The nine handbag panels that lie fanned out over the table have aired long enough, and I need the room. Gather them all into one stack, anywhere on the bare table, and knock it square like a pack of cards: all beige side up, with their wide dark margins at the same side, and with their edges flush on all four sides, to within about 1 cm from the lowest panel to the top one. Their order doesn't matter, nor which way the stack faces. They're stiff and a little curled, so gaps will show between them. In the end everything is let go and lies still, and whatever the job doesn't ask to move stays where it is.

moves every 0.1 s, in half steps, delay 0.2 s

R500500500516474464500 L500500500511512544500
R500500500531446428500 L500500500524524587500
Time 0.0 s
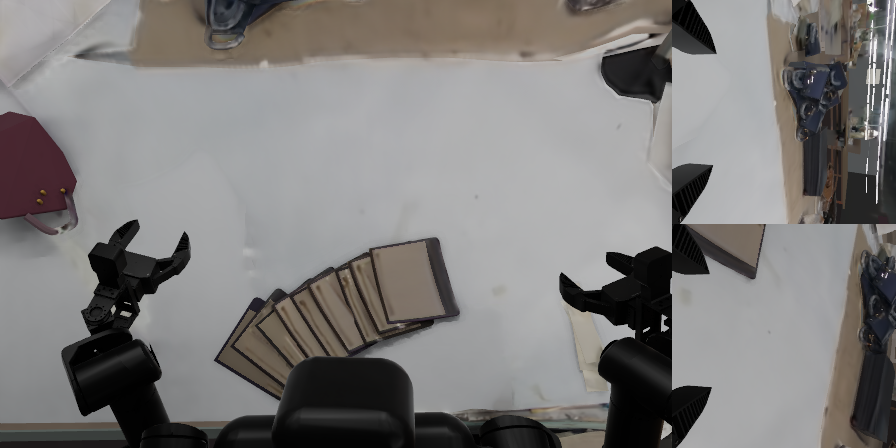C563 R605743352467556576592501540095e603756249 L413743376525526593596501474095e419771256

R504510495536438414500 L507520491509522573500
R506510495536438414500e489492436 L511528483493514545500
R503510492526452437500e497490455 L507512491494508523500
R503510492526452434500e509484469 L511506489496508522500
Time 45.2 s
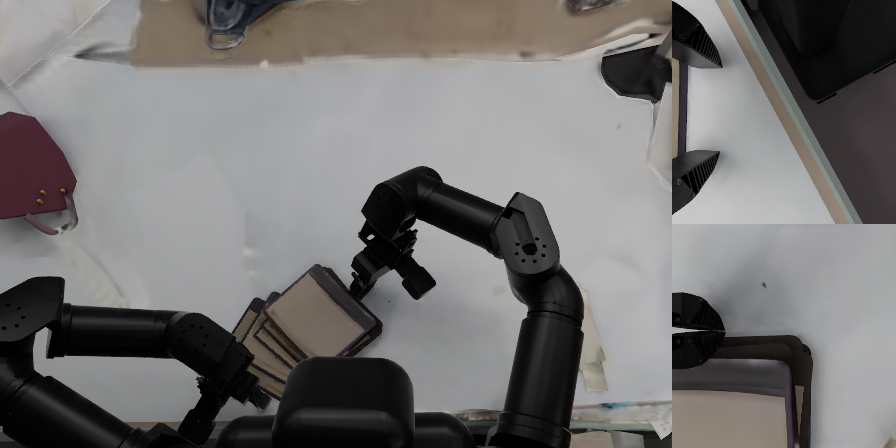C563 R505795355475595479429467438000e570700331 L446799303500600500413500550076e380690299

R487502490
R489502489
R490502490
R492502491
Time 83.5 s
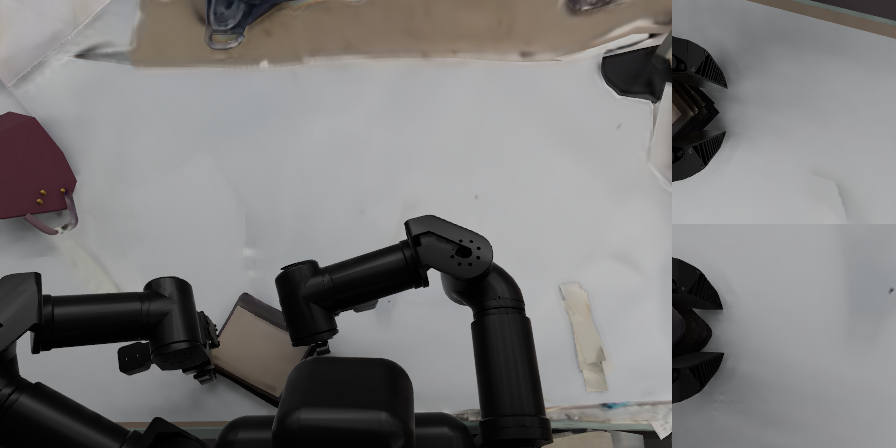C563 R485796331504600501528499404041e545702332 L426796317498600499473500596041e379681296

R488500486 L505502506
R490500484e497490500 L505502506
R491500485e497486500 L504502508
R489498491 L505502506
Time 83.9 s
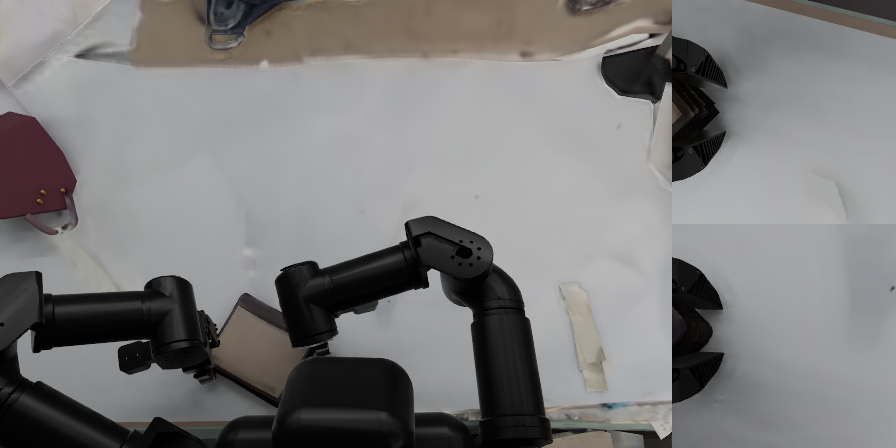C563 R485796330503600501528500404041e545703332 L426796317497600499473501596041e380681296

R487498495 L505502506
R485500496 L506502505
R485500496 L506502505
R485500496 L506502505
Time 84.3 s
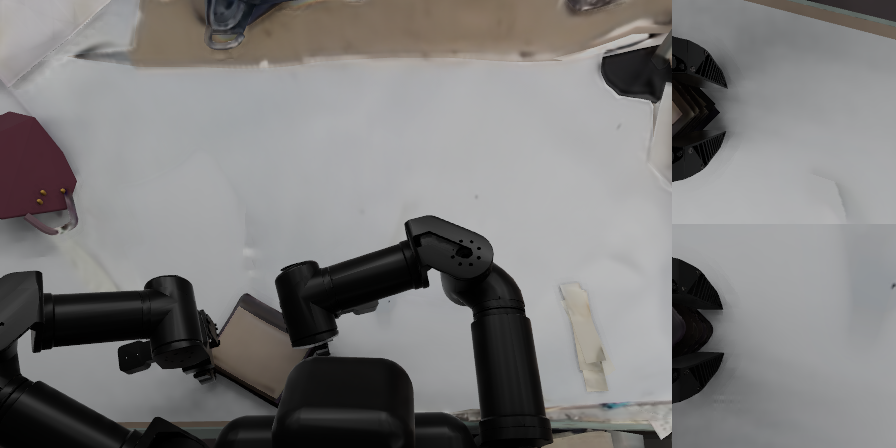C563 R485796330504600500528499404041e545703332 L426796317497600499473501596041e380681296

R485500496 L506502505
R485500496 L506502505
R485500496 L506502505
R485500496 L506502505
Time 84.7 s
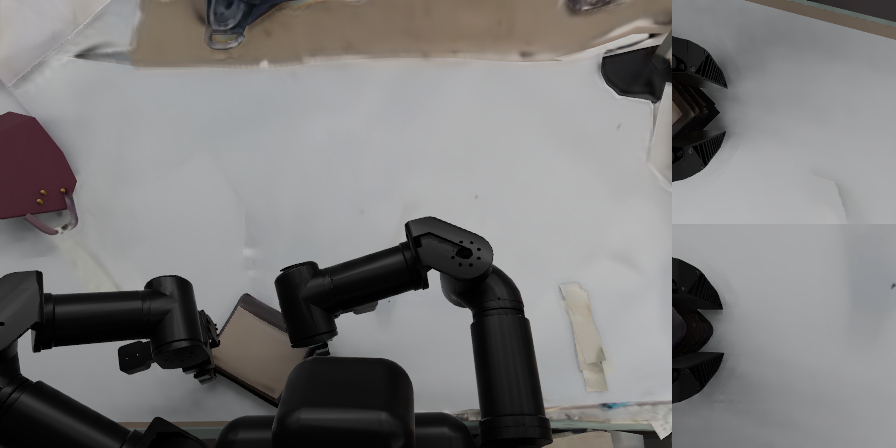C563 R485796330504600500528499404041e545704331 L426796317497600499473501596041e380681296

R485500496 L506502505
R485500496 L506502505
R485500496 L506502505
R485500496 L506502505
R485500496 L506502505
R485500496 L506502505
R485500496 L506502505
R485500496 L506502505
R488500496501498506493 L505502504501500498494
R491498495501498506493 L503502505501500498494
R492498494499500504488e497478500 L502500504501500498488
R494498495499500502488e494468501 L500500503501500498489
R494498498499498502483 L502502501501500498485
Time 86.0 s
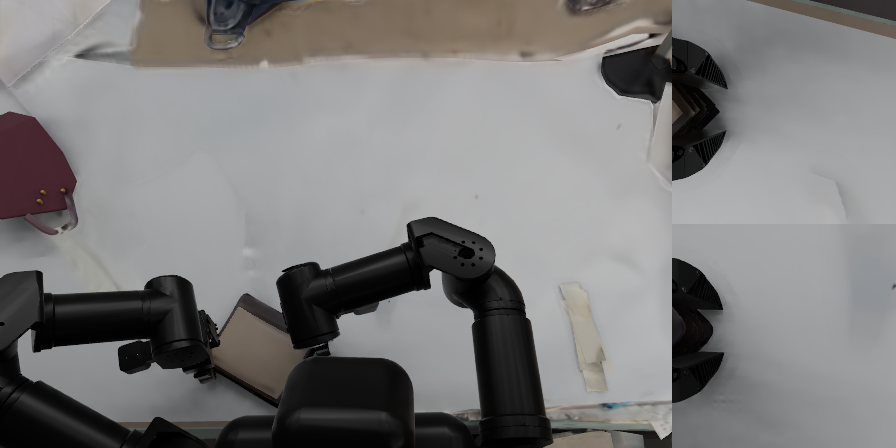C563 R485796330502600501528500404040e546703332 L426796318497600499473500596038e380681296

R494500498500498503484 L500502500501500498488
R494498498500498503485 L501502498501500498488
R493498499499500502485e493480499 L501502498501500498489
R493498499e493480499 L501500498500500500491
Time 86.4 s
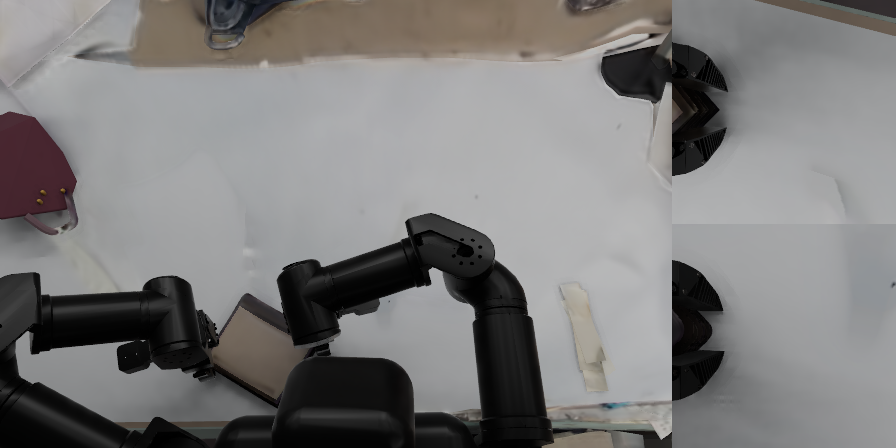C563 R485796330502600501528500404037e545700332 L426796318498600500473500596032e379681296

R493498499 L503500500498500499492
R493500499 L503500500498500499492
R493500499
R493500499
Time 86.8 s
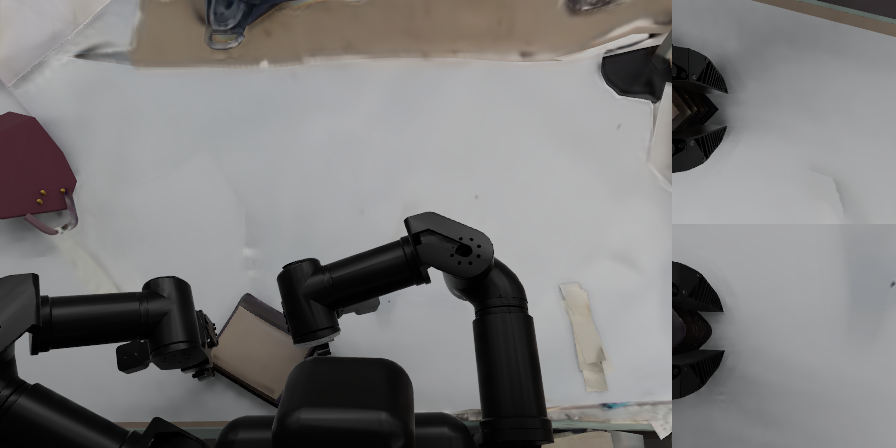C563 R485796330503600500528499404037e545698332 L426796318497600499473500596031e379681295

R493500499
R493500499
R494500498
R494500498
R493500499
R493498499
R494500498
R494500498
R500498500500498503514 L498500499501500498514
R508498503 L492498497
R512494504500500500510 L487494497500500500515
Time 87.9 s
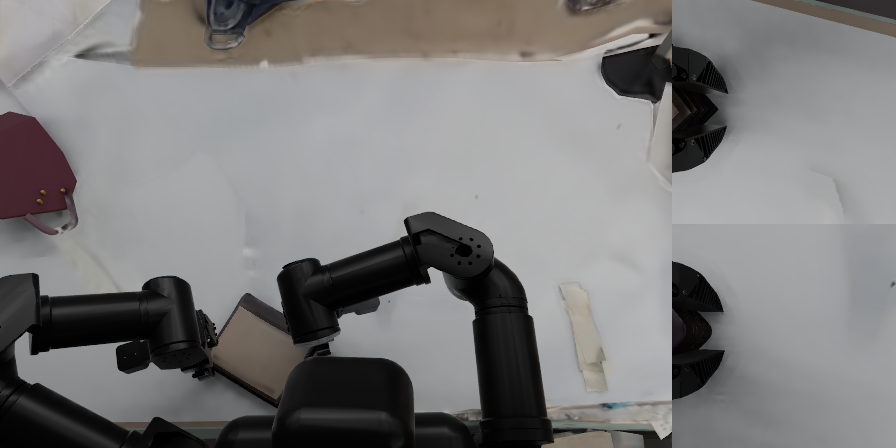C563 R485796330502600500528500404037e545698332 L426796318498600499473500596032e379681294

R521492509e510472500 L480492497500500503508
R518482506501502498528e508464499 L481484498500500503531
R516474512501502498527 L487474497500500503529
R511470509501500498521 L488470503502500501521
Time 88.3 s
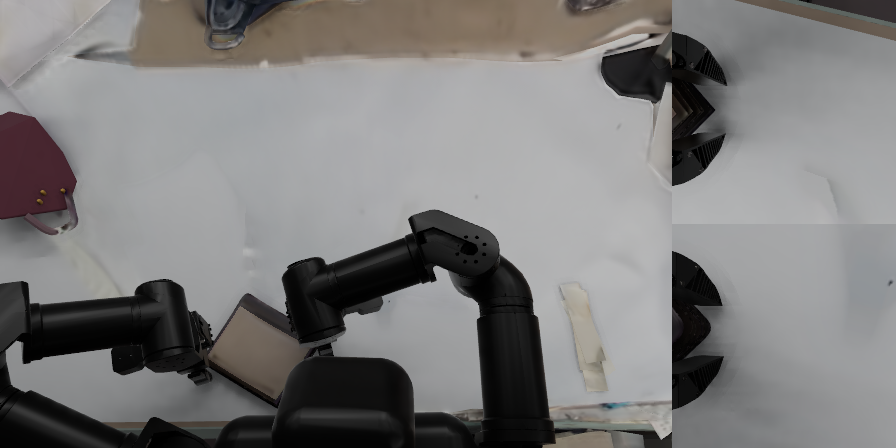C563 R487794330501600500529499404054e547695332 L424794317499600499473501596053e376681291

R508472506500500500508 L490472503502500501508
R506472505500502500521 L490472503502500501522
R506470505501502498520e502460494 L493472499500500503520
R506468505501500498515e499456494 L490470503502500504516
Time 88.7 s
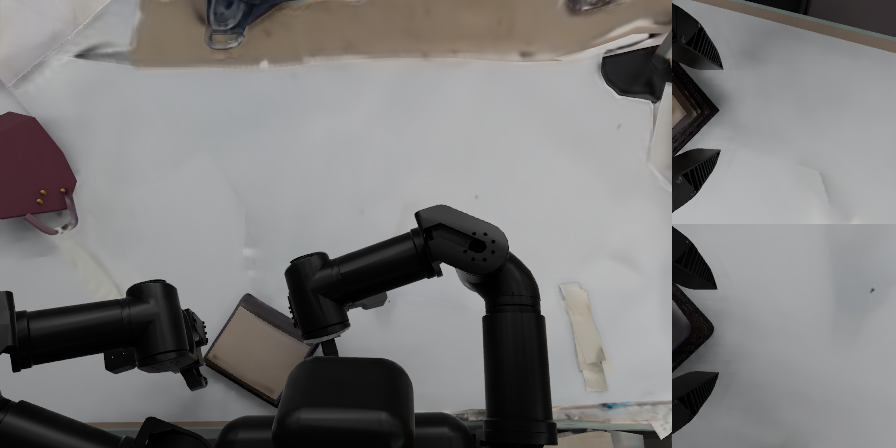C563 R488789330501600499529499404078e549690332 L423789316500600499473501596077e375680287

R505468509503500500507 L492468504502500501507
R506470505 L494468505
R506480505 L494482505e503480492
R505492504 L492494504e506484499
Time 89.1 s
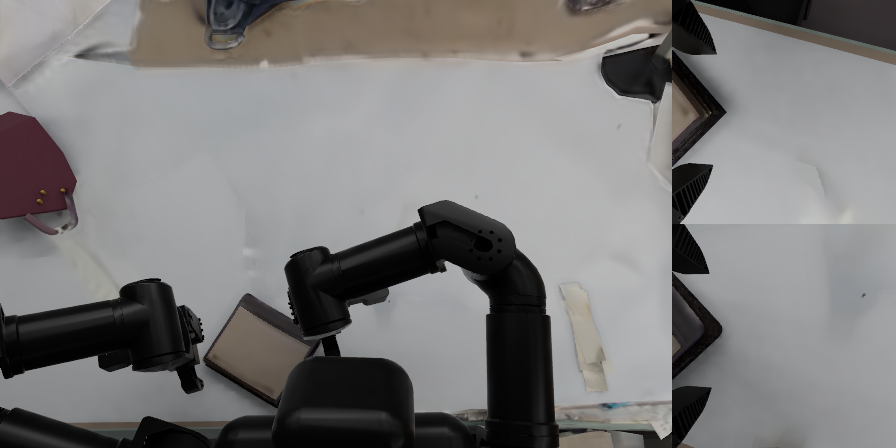C563 R488783330501600500529500404095e549685331 L423783316500600499473501596094e374678284

R506498502e498486496 L492498501
R505498504e497486498 L494500501
R505500506 L494500501
R503500502 L494500501
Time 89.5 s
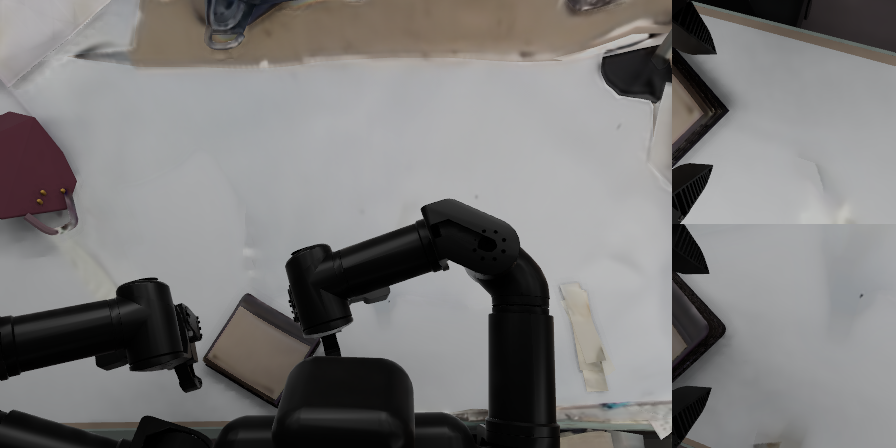C563 R489782331501600500529500404095e549683331 L423782317500600499473501596094e374676283

R503500502 L494500501
hold
hold
hold
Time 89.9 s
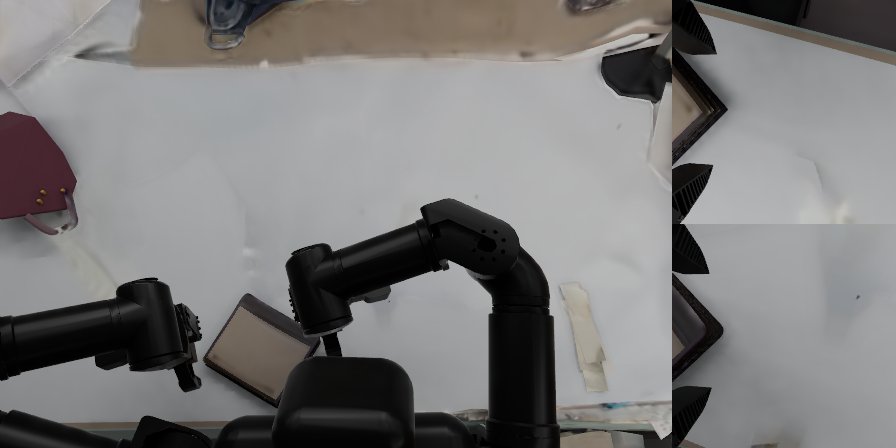C563 R489782331501600500529500404095e549682330 L422782317499600499473500596094e374676283

hold
hold
hold
hold
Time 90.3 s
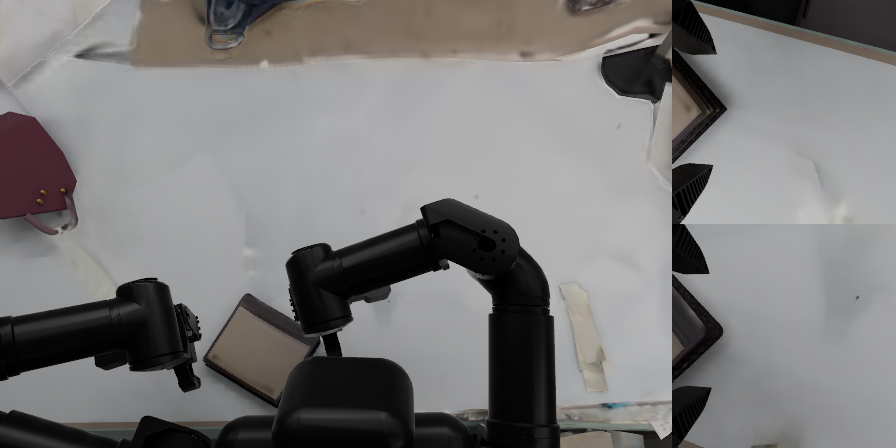C563 R489782331501600500529500404095e549682330 L422782317499600499473500596094e374676283

hold
hold
hold
hold
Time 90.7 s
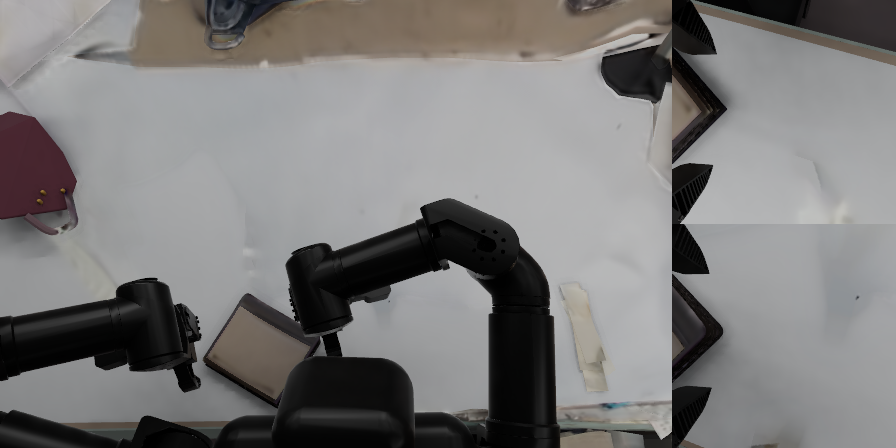C563 R489782331501600500529500404095e549682330 L422782317499600499473500596094e374676283

hold
hold
hold
hold
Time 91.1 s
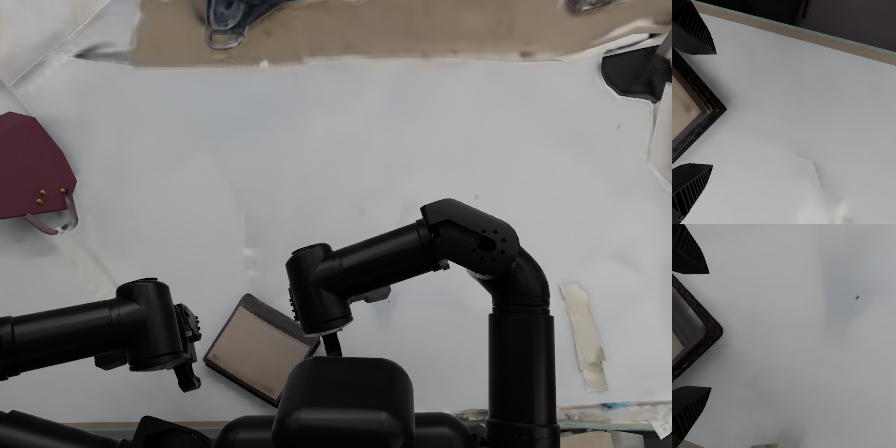C563 R489782331501600500529500404095e549682330 L422782317499600499473500596094e374676283

done
